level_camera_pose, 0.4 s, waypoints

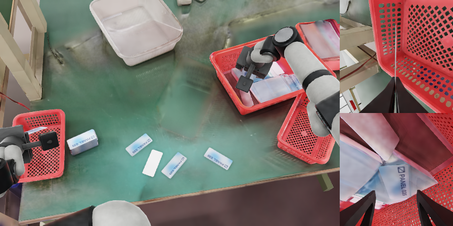R 272 780 644, 7 96 28, -89 -7 45, 51. L -419 748 383, -22 69 69, 11 72 -68, 1. Camera 850, 0 85 52, 100 0 0
R568695411507596528411493545051 L395687346478569569511572432001

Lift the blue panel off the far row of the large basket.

R568695411507596527411493546052 L396697347479569569511572432000
